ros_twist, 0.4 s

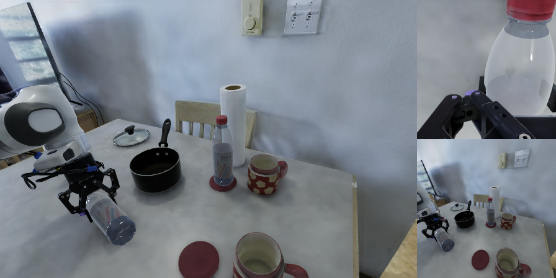R 468 28 24, -6 -31 -95, 98 -20 0, 64. Camera 283 -453 452, 74 47 -48, 50 -86 -7

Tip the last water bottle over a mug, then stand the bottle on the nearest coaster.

twist: {linear: {x: 0.000, y: -0.002, z: 0.098}, angular: {x: 0.00, y: 0.00, z: 0.00}}
gripper: {position: 0.024}
